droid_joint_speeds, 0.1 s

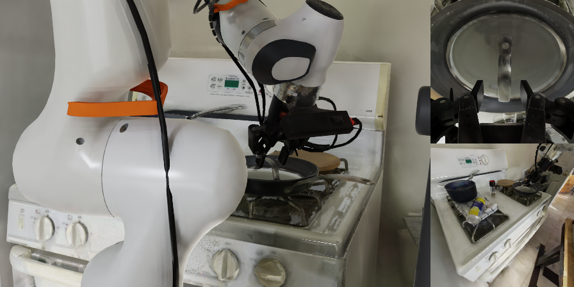R joints -4 -7 -12 -141 41 147 -85, 525 -96 99, 41 29 -87, -58 82 0, 50. Camera -481 -205 358, 95 22 -22, 22 -98 0

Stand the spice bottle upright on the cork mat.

[0.00, -0.01, 0.00, 0.00, 0.00, -0.01, 0.01, 0.44]
